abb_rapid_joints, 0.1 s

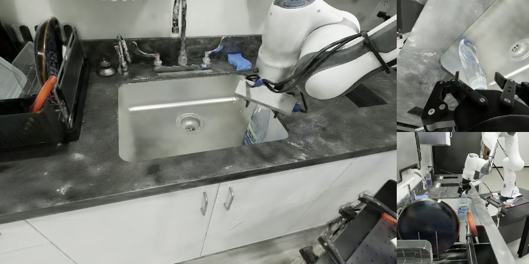R joints -11 14 17 -130 -34 144 98, 552 22 53, 11 -25 -96, 91 42 0, 87. Camera 260 517 483, 53 -45 -71, -59 -81 7
MoveAbsJ [-10.6,13.6,16.8,-129.8,-33.7,143.8,97.8], vmax, fine, tool0;
g_MoveTo 87.3;

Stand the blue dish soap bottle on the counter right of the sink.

g_MoveTo 83.6;
